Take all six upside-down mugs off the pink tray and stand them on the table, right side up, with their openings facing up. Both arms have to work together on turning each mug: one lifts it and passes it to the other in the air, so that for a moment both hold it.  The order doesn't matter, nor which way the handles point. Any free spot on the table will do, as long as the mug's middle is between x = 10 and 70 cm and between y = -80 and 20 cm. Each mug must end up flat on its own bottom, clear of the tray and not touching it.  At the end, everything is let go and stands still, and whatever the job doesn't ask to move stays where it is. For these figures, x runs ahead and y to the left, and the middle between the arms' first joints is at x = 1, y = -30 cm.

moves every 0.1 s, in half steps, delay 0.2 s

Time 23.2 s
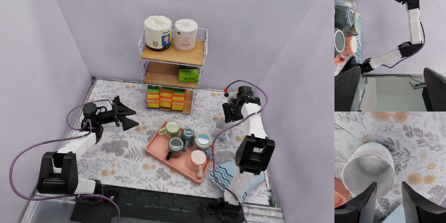C556 R584714382492593537597498526033 L465678363596501526500400503091

R275446458499446502540
R278454457499448502540
R282454463499450502519
R306462472502456501514
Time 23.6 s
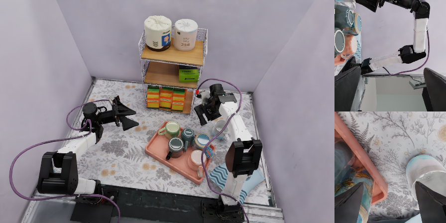C556 R549709377481593530585500553074 L465678363596501526500400503091

R328482477498460499506
R381508477493472497500
R420518482493482497500
R466514487495492498500
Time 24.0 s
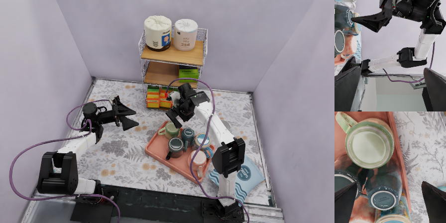C556 R516705374472592526567499574090 L465678363596501526500400503091

R490504493
R497496497
R499494497
R499494497
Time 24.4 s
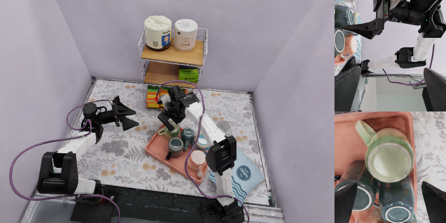C556 R509708372472593522563501578090 L465678363596501526500400503091

R499494497
R499494497
R501494498
R500494500
R500494500
R500494500
R502496501
R501498503
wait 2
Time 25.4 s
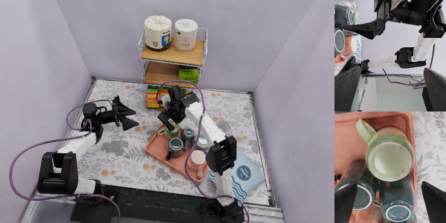C556 R509708372472593522563501578090 L465678363596501526500400503091

hold
hold
hold
R507506499 L504502500502500501461
